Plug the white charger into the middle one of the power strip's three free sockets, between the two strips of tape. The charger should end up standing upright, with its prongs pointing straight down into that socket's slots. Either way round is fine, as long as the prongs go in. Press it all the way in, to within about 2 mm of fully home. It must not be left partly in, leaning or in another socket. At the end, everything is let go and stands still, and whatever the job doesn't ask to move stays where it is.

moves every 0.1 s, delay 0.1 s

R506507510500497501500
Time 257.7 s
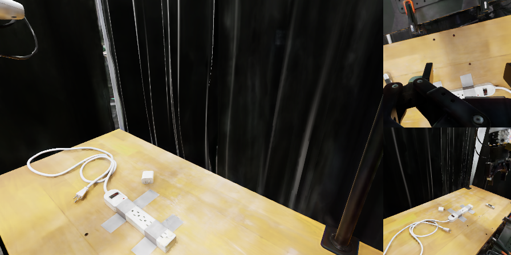C526 R417542326494598481440511579088e358442242

R511514521500493501500
R517521531500490502500
R521525537499488502500
R525526541499486502500
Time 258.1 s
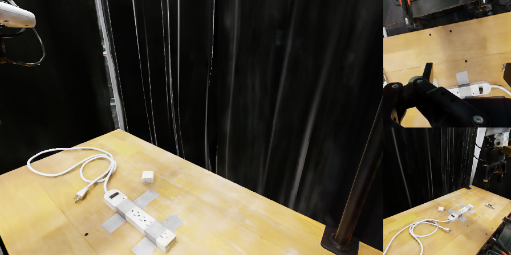C526 R419546332495598483435510576088e363440248

R520518532498489502500
R520518532498489502500
R521518535498488502500
R524521539499487501500
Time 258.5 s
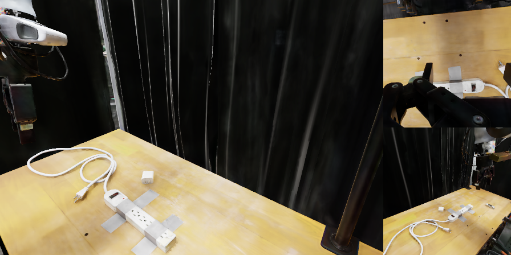C526 R424553341494598482428509569088e372437259

R519516531499489501500
R520519532499489501500
R521520534499488502500
R523522539499487501500
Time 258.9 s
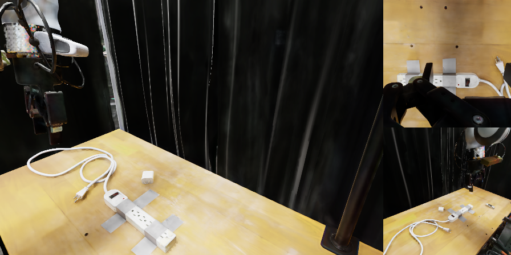C526 R429559349495598481422508562088e381437269

R519517531499489501500
R519519533499489501500
R520521535499488502500
R523523539499487502500
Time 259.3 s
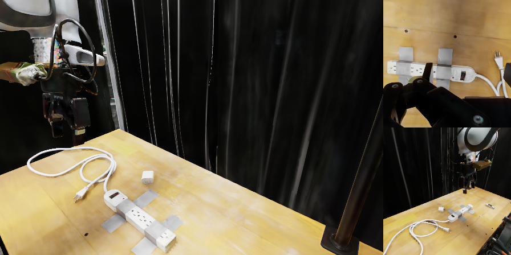C526 R434565357495598480416507554088e388439279

R519518531499490501500
R520521533499489501500
R521522535499488501500
R523524539499486501500
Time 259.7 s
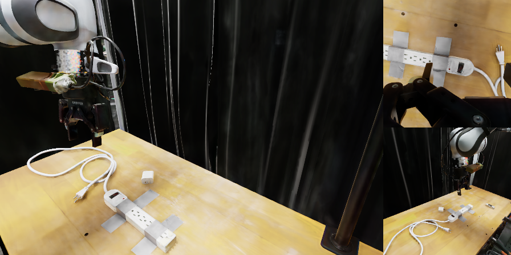C526 R438570364496598479412506546088e394443287

R518519532500489501500
R519521533500489502500
R521523535499489502500
R523525539499487501500
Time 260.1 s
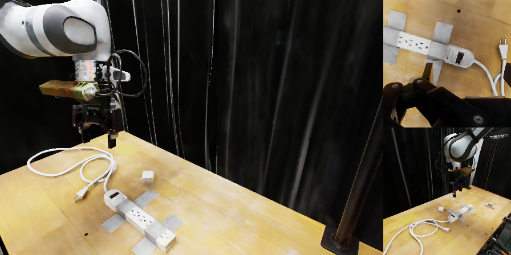C526 R442577373496598478407505537088e401448296

R519520532499490501500
R518522532499489501500
R520523533499488501500
R522525537499487501500
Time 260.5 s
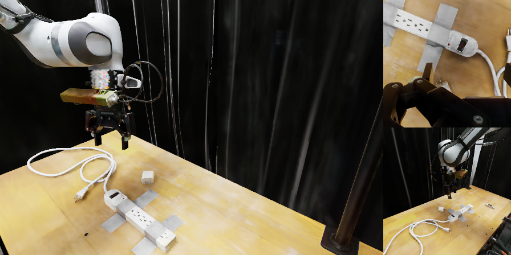C526 R447584381497597478404504528088e407455304

R518520529498490501500
R519523530498490502500
R520524530497488502500
R522527534497487502500
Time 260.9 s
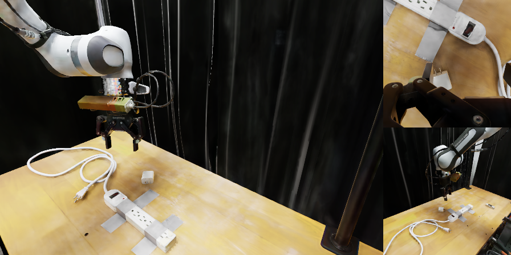C526 R451592390498597478402503518088e412464312

R518521527497490501500
R518524528497490501500
R519527528497488501500
R520528530497488501500
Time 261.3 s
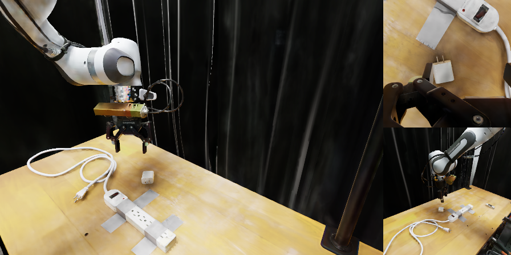C526 R455598397499597477400502509088e415472318

R517523525498490501500
R515523521498492501500
R513521516498493501500
R512518513498494500500
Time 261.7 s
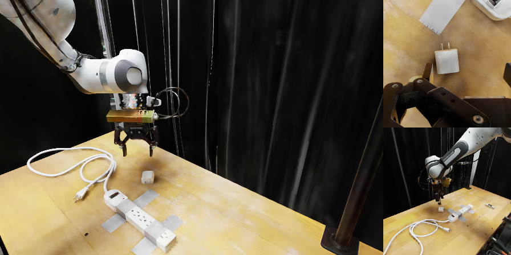C526 R458607404500597476400500500088e418483323

R511516511498494500500
R510513509498495500500
R509510507498495500500
R509508506498496500500
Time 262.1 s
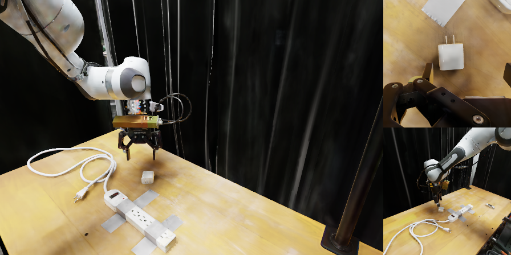C526 R460612406500597476400500497088e419488325

R508507506498496499500
R508506505498496499500
R507506505498496499500
R507504503498496499500
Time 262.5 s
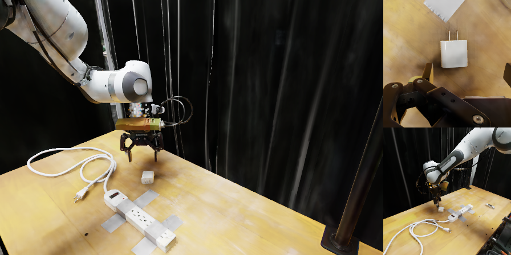C526 R460615408501597476400499495088e419492327

R507501502498497499500
R507499501498498499500
R506498500498498499500
R506498500498498499500
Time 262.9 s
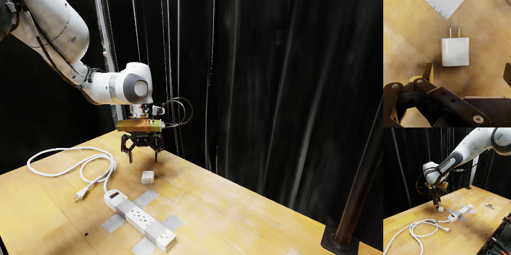C526 R461616409501597476400499495088e419494327

R505498499498498500500
R505498500
R504499500
R502500500
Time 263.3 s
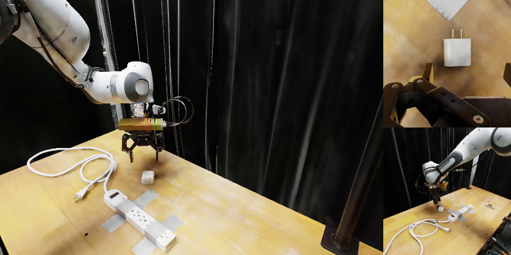C526 R462615408501597475400499493088e419494328

hold
hold
hold
hold
